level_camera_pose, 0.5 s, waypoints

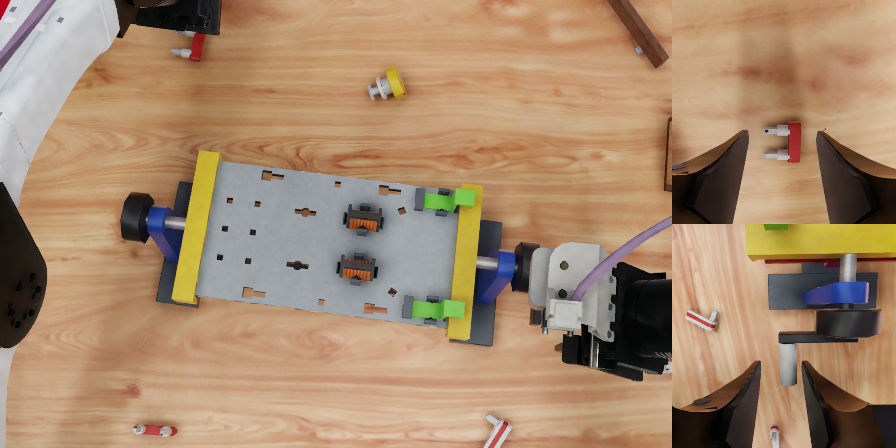R 199 644 67, -64 77 8, 13 0 99, 33. L -167 713 417, 8 85 52, 99 0 -15, 55. Camera 755, 0 97 24, 100 0 0
R550661267436577508513500599033 L458678354508585552599500485055

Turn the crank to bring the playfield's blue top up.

R549661268436576510513499599034 L458683354507586550599500485055
